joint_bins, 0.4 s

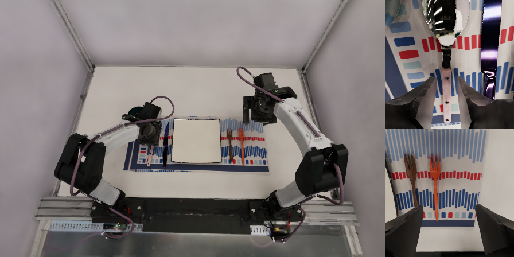R joints 14 88 76 -56 5 12, 319 -233 147, 40 0 -92, 1 -100 1, 69. L joints -25 89 49 -25 -7 -15, 274 194 25, 33 -4 -94, -12 -99 1, 26. Camera -168 5 942, 49 1 -87, 2 -100 0

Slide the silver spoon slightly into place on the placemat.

128 128 128 128 128 128 209 128 127 128 128 128 128 79
